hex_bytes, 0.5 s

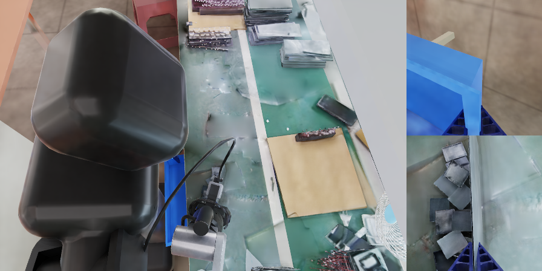R 38 891 171, 16 82 55, 97 -1 -26, 6. L -104 1015 370, 28 85 -44, -15 49 86, 11. Camera 948, 0 90 43, 100 0 0

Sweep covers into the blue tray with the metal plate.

7E35F07D598E7FE5BEF6A800800800800800800FFF
